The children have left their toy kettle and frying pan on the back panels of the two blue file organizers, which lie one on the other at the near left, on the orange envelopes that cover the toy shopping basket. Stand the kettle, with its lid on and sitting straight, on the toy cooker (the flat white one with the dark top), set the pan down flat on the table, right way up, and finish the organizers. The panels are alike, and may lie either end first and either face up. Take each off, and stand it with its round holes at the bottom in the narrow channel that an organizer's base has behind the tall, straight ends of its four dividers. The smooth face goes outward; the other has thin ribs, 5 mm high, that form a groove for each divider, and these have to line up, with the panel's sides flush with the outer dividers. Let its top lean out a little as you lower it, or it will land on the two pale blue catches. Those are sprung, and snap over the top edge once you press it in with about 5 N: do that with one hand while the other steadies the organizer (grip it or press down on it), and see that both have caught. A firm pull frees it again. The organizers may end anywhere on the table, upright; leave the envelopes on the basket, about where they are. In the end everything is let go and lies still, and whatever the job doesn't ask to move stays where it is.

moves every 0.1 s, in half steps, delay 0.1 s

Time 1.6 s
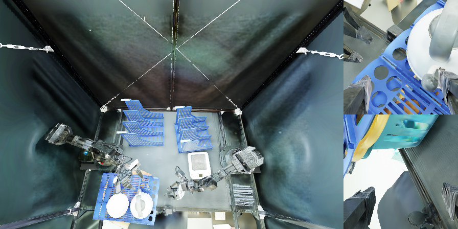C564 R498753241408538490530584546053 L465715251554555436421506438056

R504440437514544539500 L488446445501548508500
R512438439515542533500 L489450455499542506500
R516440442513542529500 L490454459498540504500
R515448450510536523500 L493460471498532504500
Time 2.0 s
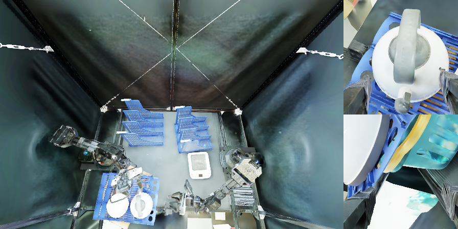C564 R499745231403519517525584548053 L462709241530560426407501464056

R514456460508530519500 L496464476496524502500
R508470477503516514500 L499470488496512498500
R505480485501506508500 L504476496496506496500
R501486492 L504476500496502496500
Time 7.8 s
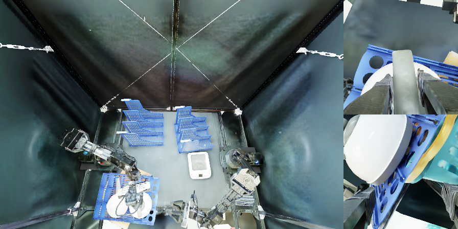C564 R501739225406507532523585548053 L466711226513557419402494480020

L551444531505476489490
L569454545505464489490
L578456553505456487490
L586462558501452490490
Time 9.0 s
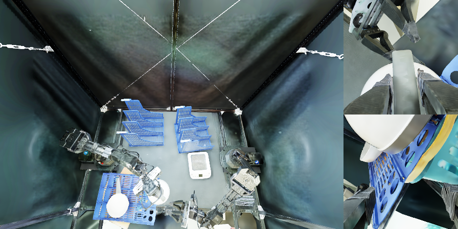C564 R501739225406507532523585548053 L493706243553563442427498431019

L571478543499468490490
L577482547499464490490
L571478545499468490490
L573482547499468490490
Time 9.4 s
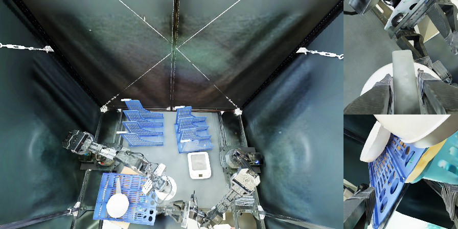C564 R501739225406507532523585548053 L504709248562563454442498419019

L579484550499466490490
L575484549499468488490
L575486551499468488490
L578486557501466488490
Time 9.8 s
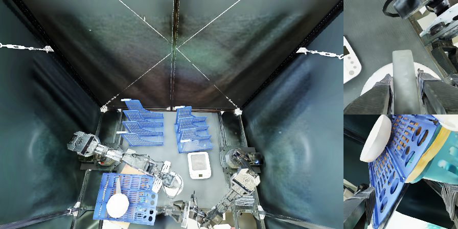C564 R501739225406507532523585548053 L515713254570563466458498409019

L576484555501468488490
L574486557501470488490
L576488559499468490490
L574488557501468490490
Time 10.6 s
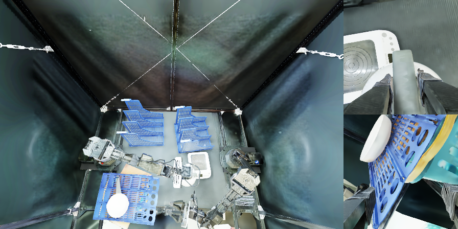C564 R501739225406507532523585548053 L537723267577563495494499400019

L569492563503466490490
L562488560501470490490
L561490562501468490490
L559492562501466490490
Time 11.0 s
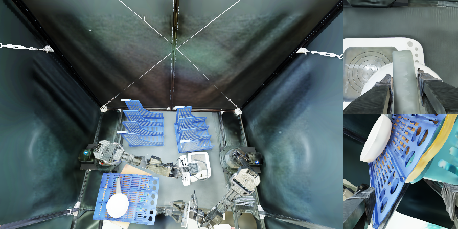C564 R501739225406507532523585548053 L546730274577563510513500401019

L552490557503470490490
L544482554503474488490
L537478551503476488490
L533474547501478488490
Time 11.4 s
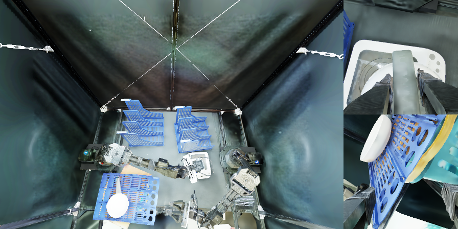C564 R501739225406507532523585548053 L553737280574563524530501404019

L528470541501482490490
L524464538501486490490
L520460536501488490490
L520458534501488488490
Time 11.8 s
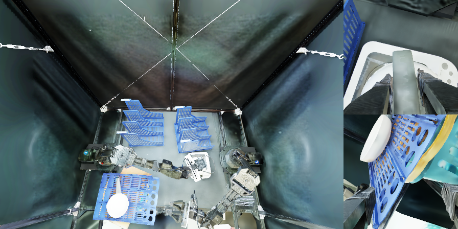C564 R501739225406507532523585548053 L557740283571563531538502407019

L519460532501488488490
L518460534501490490490
L517460532499490490490
L515456531499492488490
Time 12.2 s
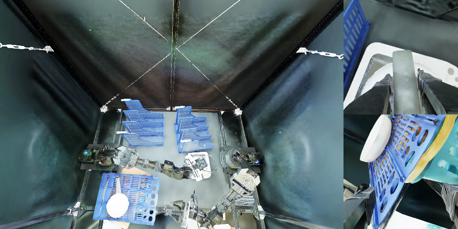C564 R501739225406507532523585548053 L558742285570563534542502409019

L513454529499494488490
L511448525501496488490
L510448523501496490490
L510446521501496490490
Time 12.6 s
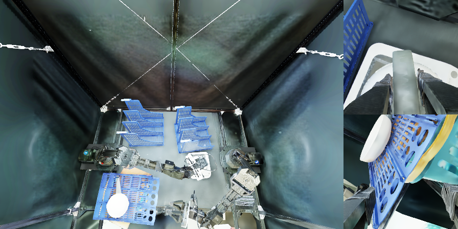C564 R501739225406507532523585548053 L559743286569563536544502410019

L510448521499496490490
L508458517501498492490
L503470514499500494490
L501474506
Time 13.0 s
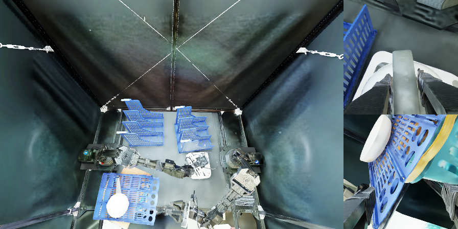C564 R501739225406507532523585548053 L560740288570561537546501411019

L500478502
L498482498
L498486496
L498492500
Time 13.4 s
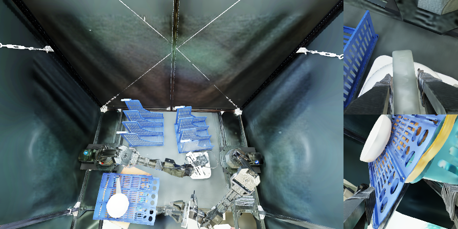C564 R501739225406507532523585548053 L560737289571560536546500411019

hold
L500504498
L498506498
L500506498
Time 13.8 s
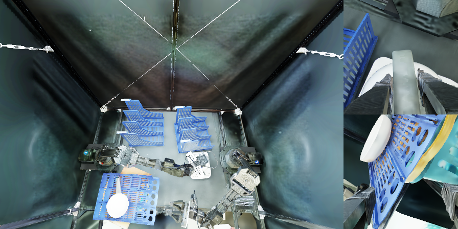C564 R501739225406507532523585548053 L560736289572560536545499411019

L500504500
hold
hold
L500504500
hold
L500504500
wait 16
L502518504504498498490
L503532508505498493490
L505540506506500495490
L502536502506502495490
L502532502
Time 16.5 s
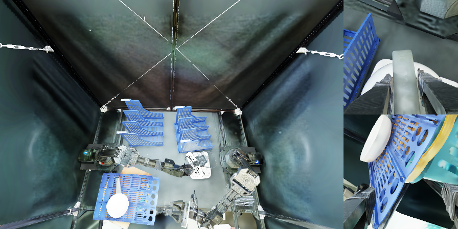C564 R501739225406507532523585548053 L561740290573556538546500411019

L500530500
L502524500
L500524500
L500530500
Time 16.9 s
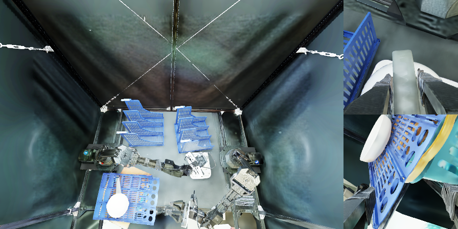C564 R501739225406507532523585548053 L561743290574555538546501411019

L500534500
L500530500
L498526500
L500518500
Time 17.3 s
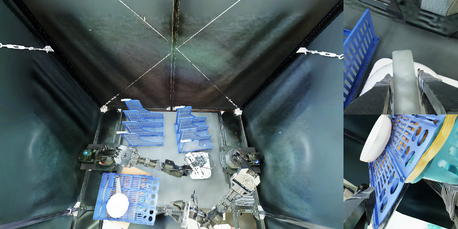C564 R501739225406507532523585548053 L561745290575554538546500411019

L500518500502500502531
L500516498502500502531
L498518498500500502525
L498516498500500502506
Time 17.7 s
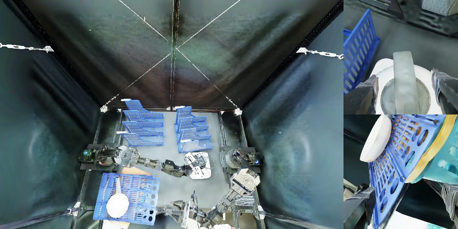C564 R501739225406507532523585548053 L561745291575554539546501411046

L498512498
L500506498
hold
hold
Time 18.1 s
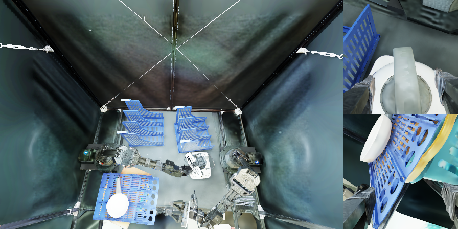C564 R501739225406507532523585548053 L561747291574555539546501411049

hold
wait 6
L472480485
L443464470500502502500
L410440449499514508491
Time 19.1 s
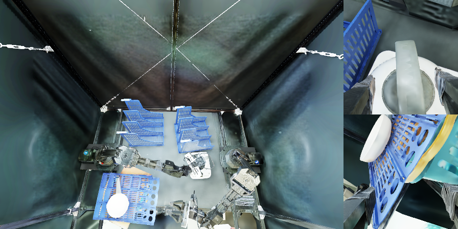C564 R501739225406507532523585548053 L559749290573556540546503411049

L391428435497522512491
L373440436496530519494
L365452437494532521500
L361460438494534521500
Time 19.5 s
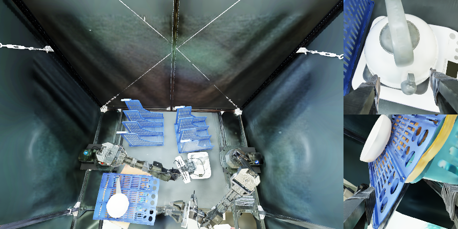C564 R501739225406507532523585548053 L539740280571563530534506406040

L359464438494534521500
L357468438492536519500
L355472440492536519500
L356476442492536517500
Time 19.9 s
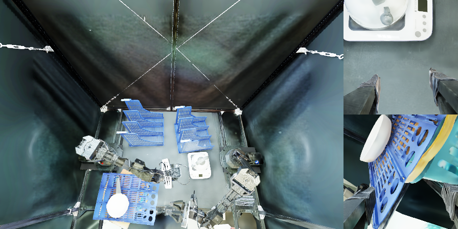C564 R501739225406507532523585548053 L515734270567573513511507401040

L356480442492538519500
L354482444492538519500
L354486446490538517500
L354490448490540517500
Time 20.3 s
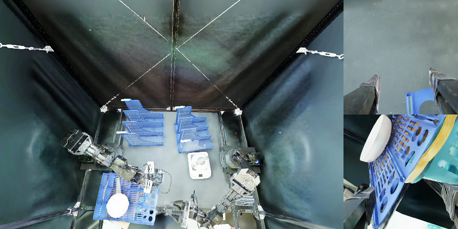C564 R501739225406507532523585548053 L490730261560580495488503401040

L354492448490542519500
L352492450490544519500
L353494452488544519500
L361498456490542519500
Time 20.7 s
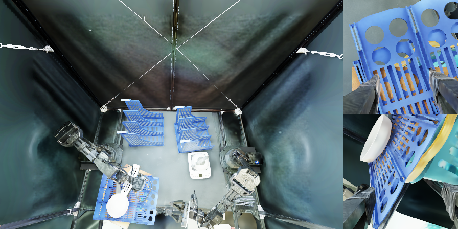C564 R501739225406507532523585548053 L464726253549584476463495407040

L367498459490542519500
L392500467491536515500
L413504473491528513500
L450510483497516510500
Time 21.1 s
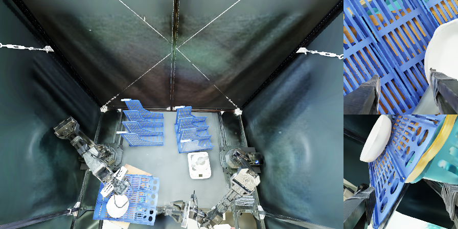C564 R501739225406507532523585548053 L443723247535585460443486419040

L477512488499508508500
L493512493501504506500
L497512494
L497512494
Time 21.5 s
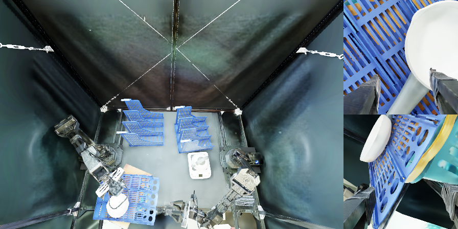C564 R501739225406507532523585548053 L439723246531585457439483422040

L500512496
L500512496
L500508498
L502506498
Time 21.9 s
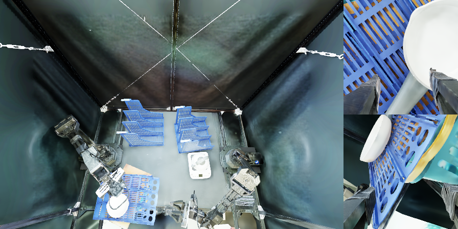C564 R501739225406507532523585548053 L438724246530585457439482423040

hold
hold
hold
hold
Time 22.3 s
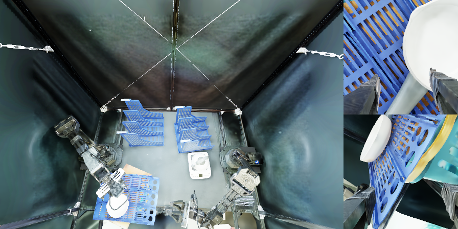C564 R501739225406507532523585548053 L438725245529586457439482423040

L507520487498496500500
L512538477496494502500
L510536479496496502500
L508532479
L506530479
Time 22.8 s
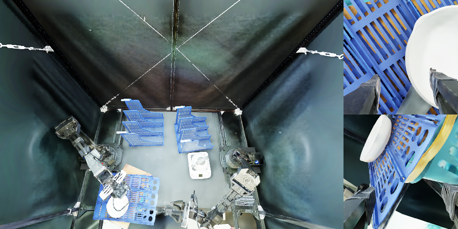C564 R501739225406507532523585548053 L441730243530585457441481422040

L504528480
L501520486
L501516488
L501516490
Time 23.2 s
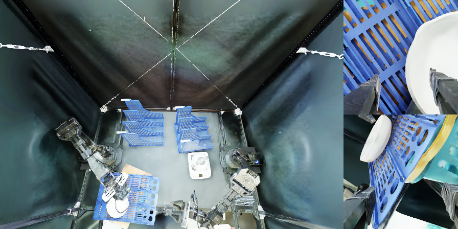C564 R501739225406507532523585548053 L442734240530585457441481422040

L501514488
L501514490
L501514490
L499512488
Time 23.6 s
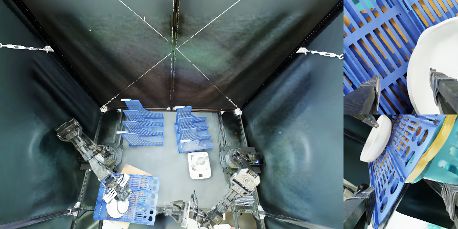C564 R501739225406507532523585548053 L443737239530585457441481422040

L497508490
L495504494
L496500498
L496498498498500500460
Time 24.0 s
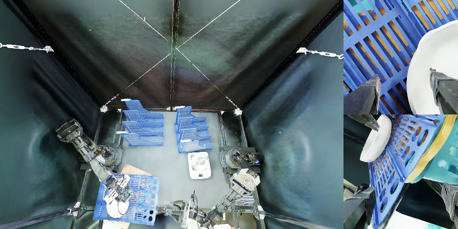C564 R501739225406507532523585548053 L444738238530585457441481422040

L496498496498500500460
L496500498500500502474
L498498498500500500494
hold
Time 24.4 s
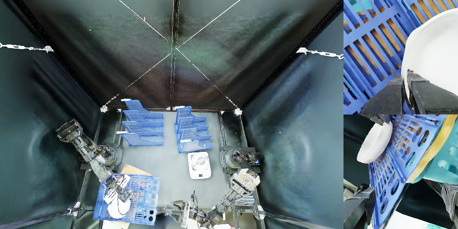C564 R501739225406507532523585548053 L444739238529585456441480422002

hold
hold
hold
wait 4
L505472506
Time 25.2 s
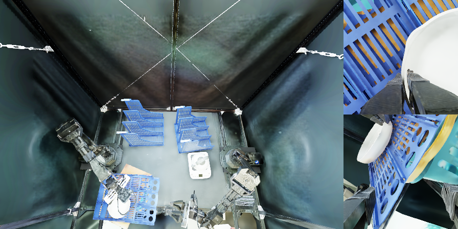C564 R501739225406507532523585548053 L443739238530585457441480421002

L511444509
L532430519500496498499
L555430527500490496499
L576450533500486496499
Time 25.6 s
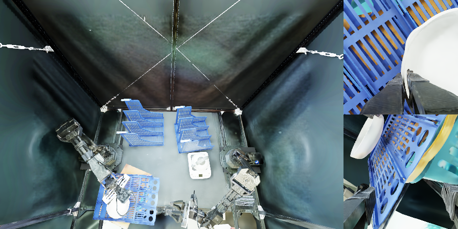C564 R501739225406507532523585548053 L445731239528586458441481422002

L586474534502484496499
L588486533502482496499
L588488533500482498499
L590488535500482498499
